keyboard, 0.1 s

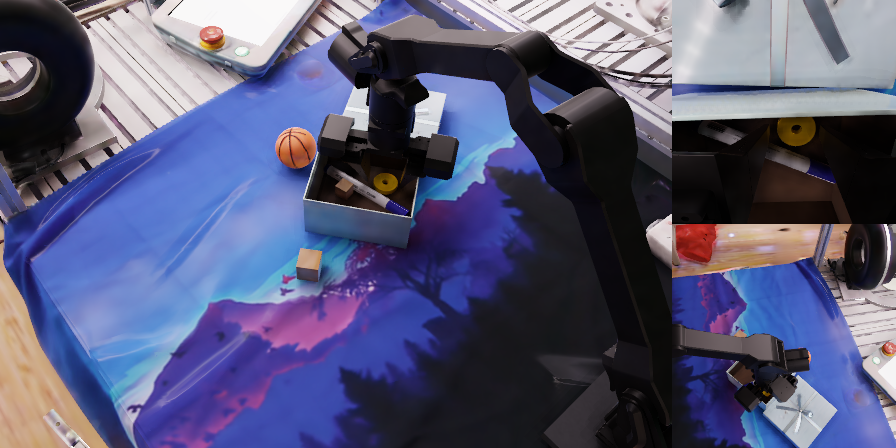R 80 690 603, 2 100 6, 97 0 -26, 46. Camera 711, 1 80 60, 100 -1 0

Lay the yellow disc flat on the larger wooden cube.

> f2
